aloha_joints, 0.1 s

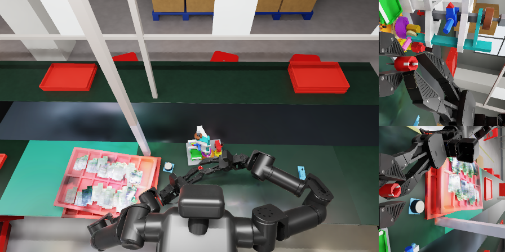R joints -48 -69 67 -125 -52 17 36, 350 -20 183, 0 87 -50, 100 0 -1, 36. L joints 10 50 -40 -129 35 1 7, 344 -16 143, 66 -73 -17, -71 -68 18, 23. Camera -89 12 1319, 53 3 -85, 3 -100 -2
[0.166, 0.868, -0.703, -2.244, 0.610, 0.013, 0.121, 0.22, -0.846, -1.204, 1.172, -2.187, -0.904, 0.292, 0.630, 0.33]

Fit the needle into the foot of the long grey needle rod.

[0.166, 0.868, -0.703, -2.244, 0.610, 0.013, 0.121, 0.00, -0.849, -1.229, 1.167, -2.191, -0.912, 0.281, 0.645, 0.35]
